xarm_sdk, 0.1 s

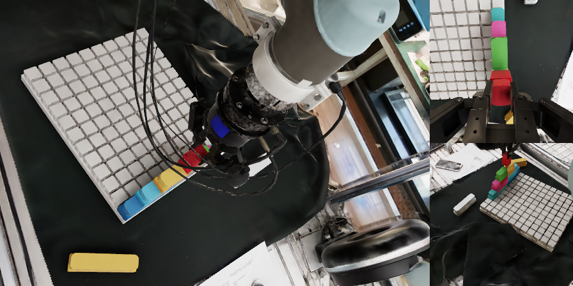R 644 -80 223, 1 0 -100, 98 21 1, 25. Camera 775 -386 768, -21 52 -83, 40 82 41
arm.set_servo_cartesian([644.2, -80.5, 222.6, 179.6, 0.1, 102.4])
arm.set_gripper_position(245)

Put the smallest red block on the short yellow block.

arm.set_servo_cartesian([645.4, -90.5, 211.5, 179.7, 0.1, 104.8])
arm.set_gripper_position(0)
